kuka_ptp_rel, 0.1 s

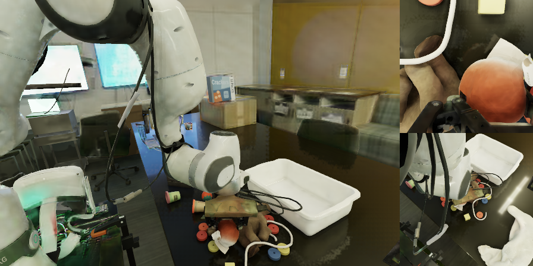R joints -19 40 16 -127 -36 164 -35, 517 20 45, 1 1 -100, -88 47 -1, 62. Camera 261 -432 555, 36 88 -30, 92 -40 -7

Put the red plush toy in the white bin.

PTP_REL {A1 -0.49, A2 -1.00, A3 1.38, A4 0.91, A5 2.83, A6 -1.29, A7 1.96}
GRIP(22.3)
